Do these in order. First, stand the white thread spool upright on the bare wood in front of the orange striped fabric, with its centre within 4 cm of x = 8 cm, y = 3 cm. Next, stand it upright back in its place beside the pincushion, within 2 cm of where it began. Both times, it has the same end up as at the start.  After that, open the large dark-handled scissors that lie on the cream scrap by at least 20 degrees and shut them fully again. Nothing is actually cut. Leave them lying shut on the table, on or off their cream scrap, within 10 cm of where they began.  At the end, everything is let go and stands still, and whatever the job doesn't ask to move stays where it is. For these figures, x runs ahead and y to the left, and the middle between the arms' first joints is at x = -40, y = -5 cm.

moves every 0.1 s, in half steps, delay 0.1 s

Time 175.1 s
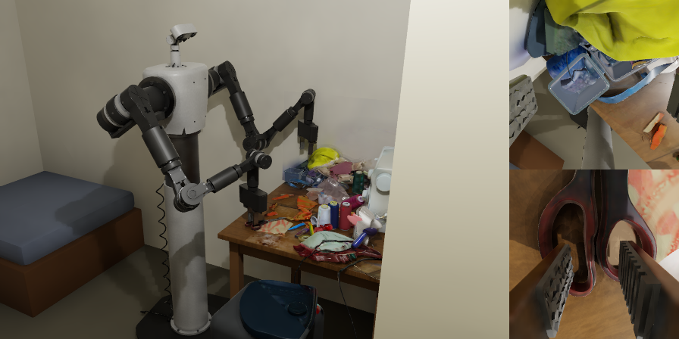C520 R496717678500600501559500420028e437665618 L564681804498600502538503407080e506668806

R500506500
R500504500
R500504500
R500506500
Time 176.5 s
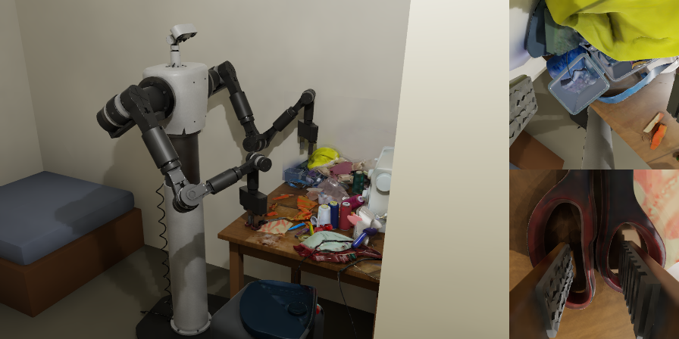C520 R496720678500600501559500420028e436666618 L564681804498600502538503407080e506668806

R503500501500498500513
R504500500500498500518
R504500500500496500514
R504500500
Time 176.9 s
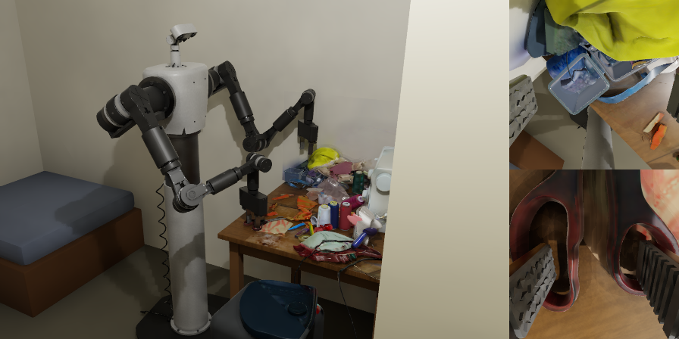C520 R497721678500600501561501421054e437666618 L564681804498600502538503407080e506668806

R504500500500498500514
R505500502500496500514
R505500502
hold
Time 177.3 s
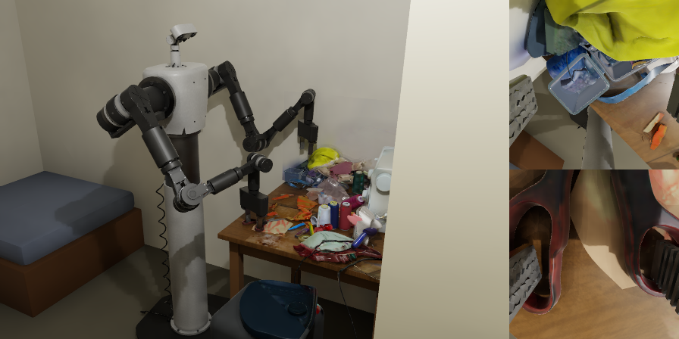C520 R497721678500600501562500422068e437666618 L564681804498600502538503407080e506668806

hold
hold
hold
R500498500500502500481
R496500500500502500481
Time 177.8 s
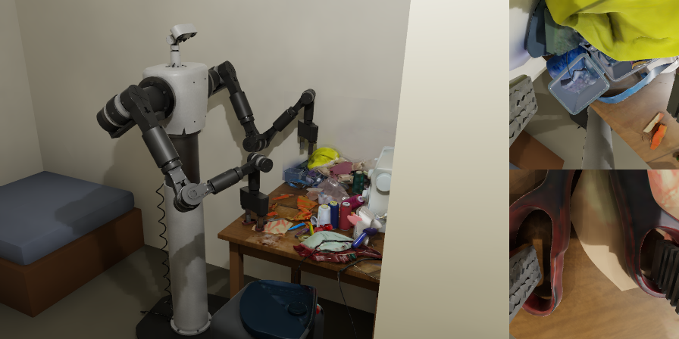C520 R497721678500600501562500422057e437665619 L564681804498600502538503407080e506668806

R497500499500502500492
R497500497500502500481
R496500500500504500482
R496500500500504500492
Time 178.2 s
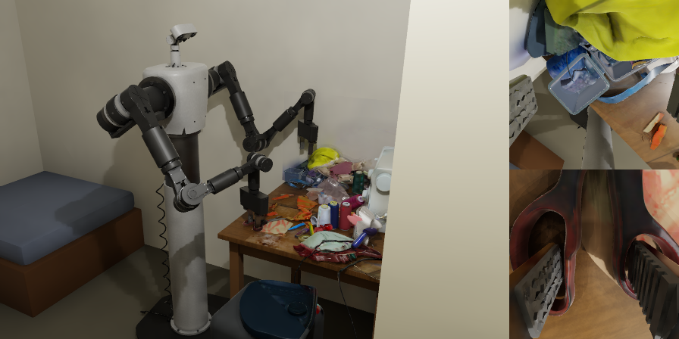C520 R497720678500600501561500421035e437666618 L564681804498600502538503407080e506668806

R496500500500502500487
R497500499498502501488
R497500499500502500481
R500500500500502500484
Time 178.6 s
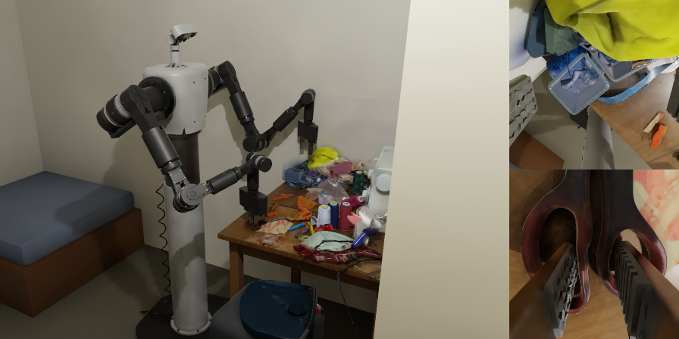C520 R497720678500600500560500420017e437666618 L564681804498600502538503407080e506668806

R500500500500500500491
R498500501500500500491
R499500498500502500491
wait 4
R500500500500500500514
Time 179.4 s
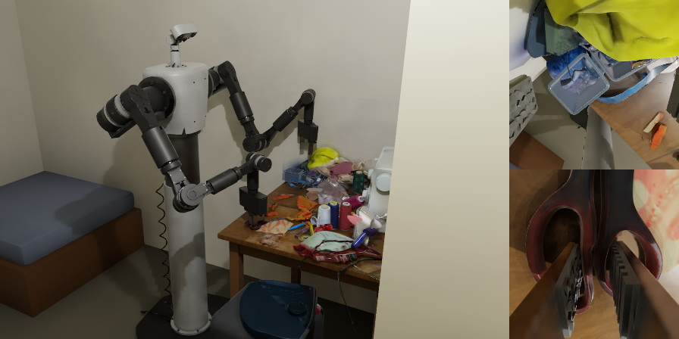C520 R496720678500600500560500420017e437666618 L564681804498600502538503407080e506668806

R500500500500500500509
R500498500
R500494500
R500480500
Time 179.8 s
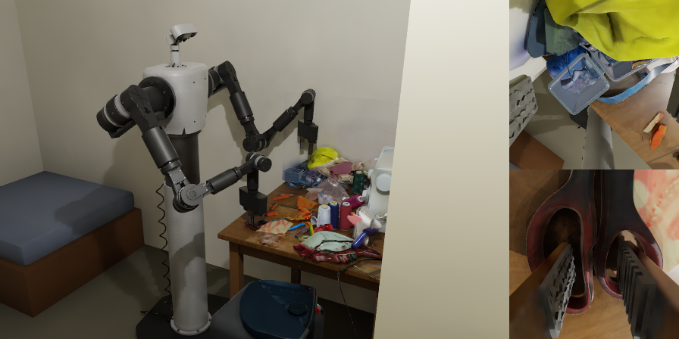C520 R496720678500600500560500420026e437666618 L564681804498600502538503407080e506668806

R500468500
R503452501499500498514
R503438501499500498514
R504430500500498500540
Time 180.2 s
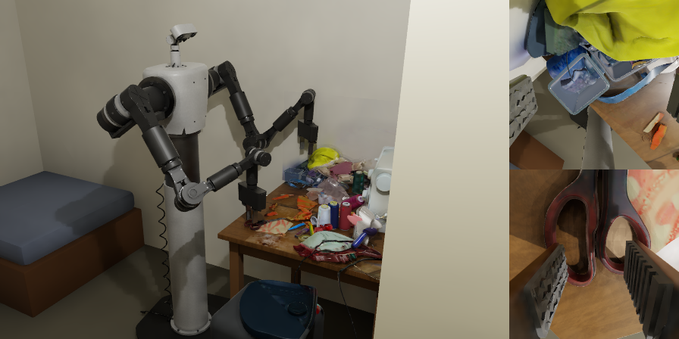C520 R495712678500600500560500420040e439664618 L564681804498600502538503407080e506668806

R504426500500498500540
R506456500501500497524
R506486500
hold
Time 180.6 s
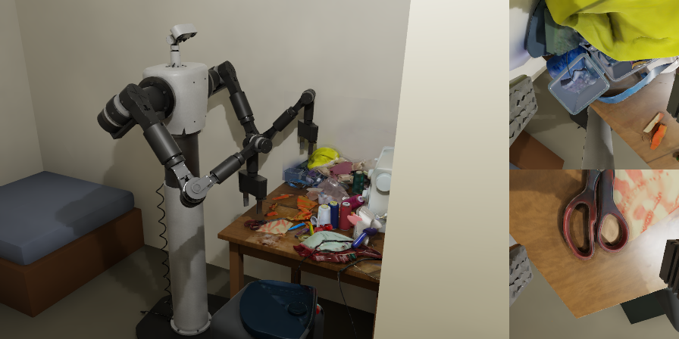C520 R496702678500600500560500420079e443661618 L564681804498600502538503407080e506668806

hold
hold
hold
hold
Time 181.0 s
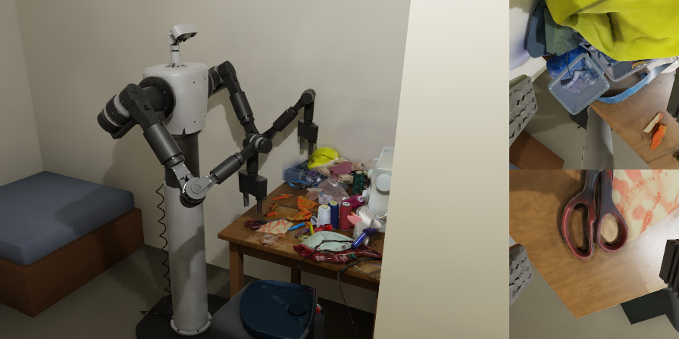C520 R496702678500600500560500420079e443661618 L564681804498600502538503407080e506668806

hold
hold
hold
hold
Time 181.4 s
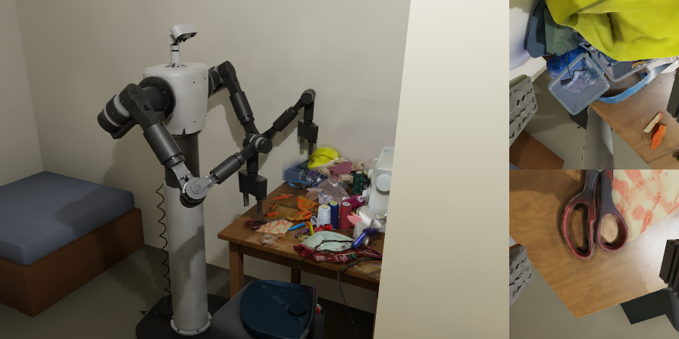C520 R496702678500600500560500420079e443661618 L564681804498600502538503407080e506668806

hold
hold
hold
hold
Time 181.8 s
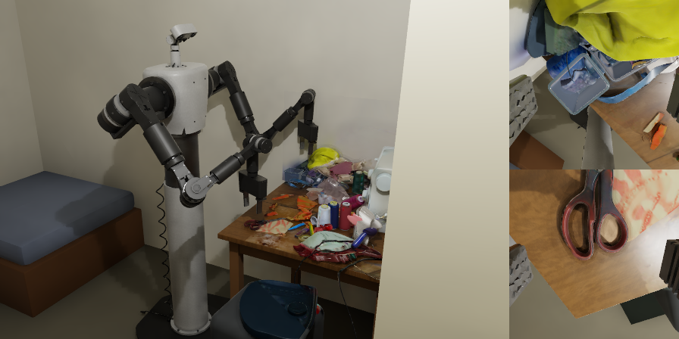C520 R496702678500600500560500420079e443661618 L564681804498600502538503407080e506668806

done
